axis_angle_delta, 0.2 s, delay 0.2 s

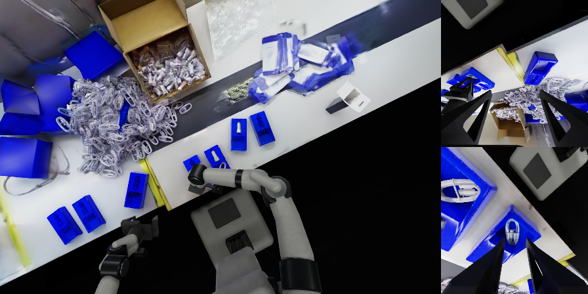R 372 0 48, -1 2 -100, -71 71 2, 38. L 335 254 175, 34 -16 -93, 42 91 0, 89. Camera 380 -109 1079, 10 -5 -99, -44 -90 0

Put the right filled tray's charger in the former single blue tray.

right position: 2.6 -5.3 2.9; rotation: -0.06 -0.07 -1.00 11.7; gripper: 4.0
left position: 0.0 0.0 0.0; rotation: 0.18 -0.81 -0.56 0.1; gripper: 9.0
